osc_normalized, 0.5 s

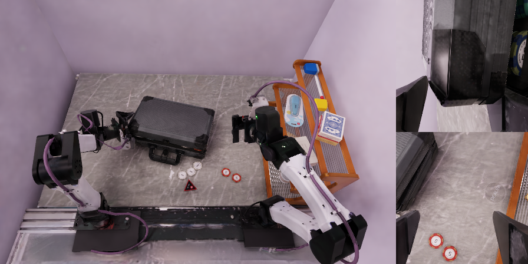R 279 -216 212, 80 17 -57, 20 -98 0, 86. L 387 233 93, 51 -80 -30, -47 4 -88, 65. Camera -187 -1 951, 52 -4 -85, -1 -100 4

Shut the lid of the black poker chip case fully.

[0.000, 0.000, 0.000, 0.000, 0.000, 0.000, -1.00, 0.035, 0.119, 0.009, 0.006, -0.010, 0.006, -0.49]
